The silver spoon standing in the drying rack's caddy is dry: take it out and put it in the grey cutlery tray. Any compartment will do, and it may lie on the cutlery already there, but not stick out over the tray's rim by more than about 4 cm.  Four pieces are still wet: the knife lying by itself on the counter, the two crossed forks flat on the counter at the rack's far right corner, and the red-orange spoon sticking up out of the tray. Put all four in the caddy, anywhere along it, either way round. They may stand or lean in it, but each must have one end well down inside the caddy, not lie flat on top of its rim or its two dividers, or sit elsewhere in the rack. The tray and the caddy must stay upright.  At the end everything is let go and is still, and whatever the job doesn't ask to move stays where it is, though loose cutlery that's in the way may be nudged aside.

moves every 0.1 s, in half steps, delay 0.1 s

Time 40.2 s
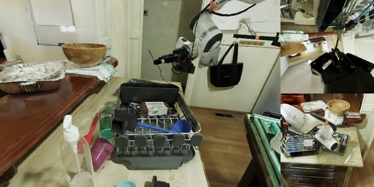C526 R520544424412518457540480411013e632450382

R503458514502502516490
R499460518503504511490
R495462523505504510490
R492462526506504508490
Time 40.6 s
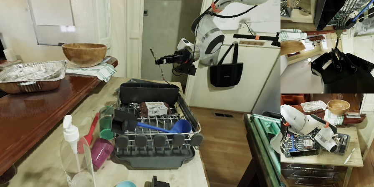C526 R521543422411514456541481411013e632450382

R492462526504504507490
R492462526504504507490
R492466523504504507490
R494476519
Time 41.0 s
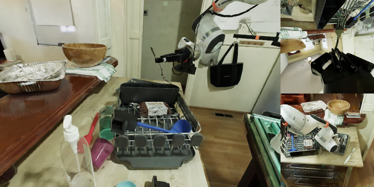C526 R521541424411513457541482410013e633449382

R493488510
R495500506
R496506502
R496506502
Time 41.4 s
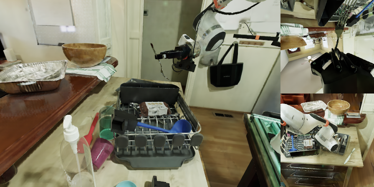C526 R520538426410512458540484410013e633449381

R496506502
R496506502
R496506502
R496506502
R497504500
R497504500
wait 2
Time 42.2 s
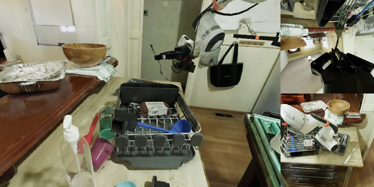C526 R520539426410512458540484410013e633449382

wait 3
R506522503500498497490
R511546505
R519572506
R523592508
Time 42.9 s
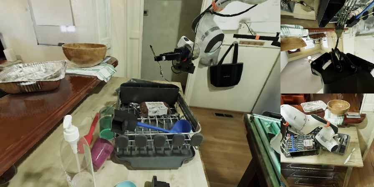C526 R520541426410512458540484410013e632450383

R527600509
R530600509
R529588508
R524576506
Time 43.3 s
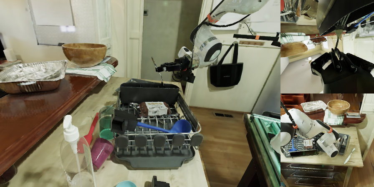C526 R523555426410513458540484410013e629454390

R521564506
R520556505
R516536504
R513520504
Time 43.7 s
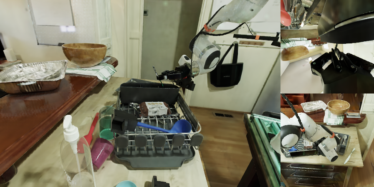C526 R525565426410512458539483410013e626459396

R511508502500496500523
R511502502500496500523
R513500501501496499523
R513502501501496499514
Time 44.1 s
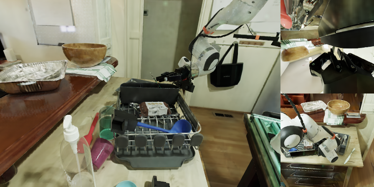C526 R525566427410512458540483410027e625460398

R511504500
R510502498
R506502497
hold
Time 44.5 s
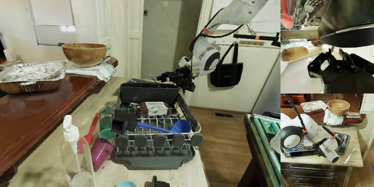C526 R527567427411512457541484410037e626460398

hold
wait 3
R516478509
R533454520
R539440540500504489500
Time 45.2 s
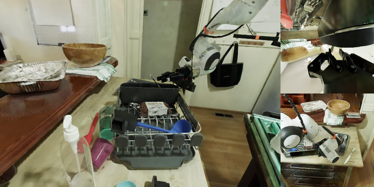C526 R527566427411512456542484411037e626460397

R540430557501508476500
R519440559500512462500
R498458555501514452500
R482476549501516446500
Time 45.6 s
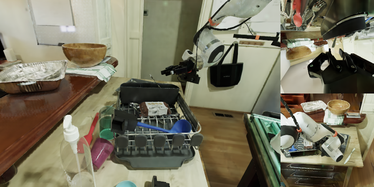C526 R533560436411521459538480410037e630456393

R475488545502516445500
R470496546502516445512
R472498550502518445512
R471500555501520446509
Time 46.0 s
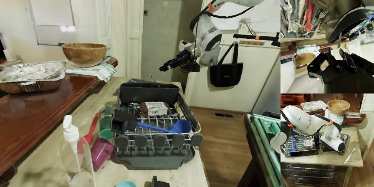C526 R530558443418544464526472408044e630452387

R472500556501520446500
R471508555503520448500
R468514555503520448500
R462530552503520448500
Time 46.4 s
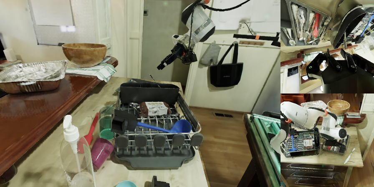C526 R527559449431566469511467406049e628452385

R458542551501522449500
R455554551503522450500
R453562550503522450500
R451564550504520449500
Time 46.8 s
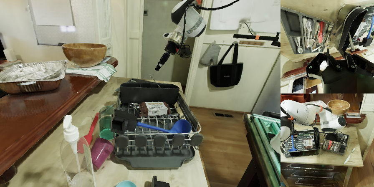C526 R525564454450582473495467406049e622455386

R448562550505520450500
R446560548504520452500
R448558544501520452500
R450564541501518455500
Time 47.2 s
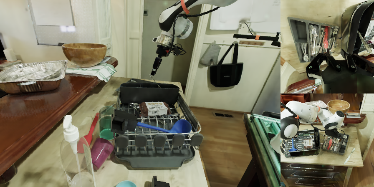C526 R521573459472593478480472406049e611463390

R453566535502516460500
R456566530503512467500
R463546522504510479500
R469538515502506489500
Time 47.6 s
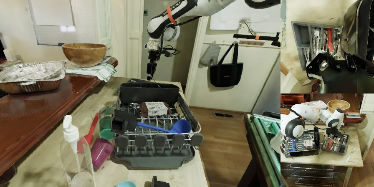C526 R517583463490597480469477408049e601474394

R475528509503506494500
R480522503
R482518499
R482516499
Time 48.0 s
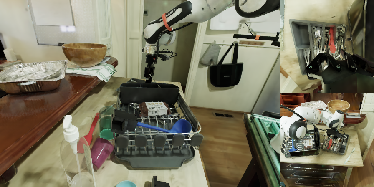C526 R516588464493598480467479408049e598479396

R480516498
R479518499
R479518499
R477514501
